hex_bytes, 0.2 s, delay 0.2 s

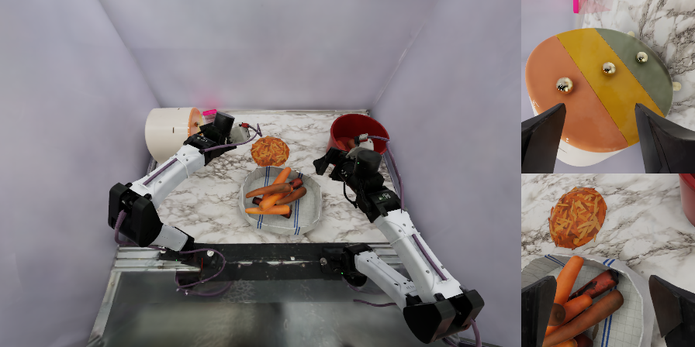R 242 623 394, -20 41 89, 93 36 4, 90. L -191 633 524, -13 60 79, 30 78 -55, 67. Camera 853, 0 87 49, 100 0 0

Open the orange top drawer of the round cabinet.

8008008008008008000008097E781782C7EC85A4B0
